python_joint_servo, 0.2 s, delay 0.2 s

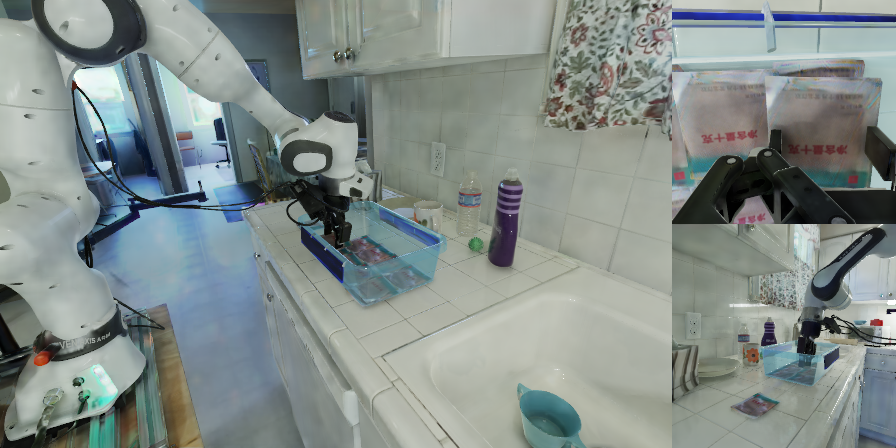R joints -19 14 16 -125 19 138 -11, 565 16 52, 4 27 -96, 10 96 27, 64. Camera 156 -695 438, 47 79 -38, 84 -53 -7
arm.servo_j([-0.324, 0.239, 0.272, -2.179, 0.328, 2.415, -0.193])
arm.gripper.move(0.064)

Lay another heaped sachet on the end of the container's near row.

arm.servo_j([-0.307, 0.283, 0.279, -2.175, 0.323, 2.451, -0.177])
arm.gripper.move(0.055)
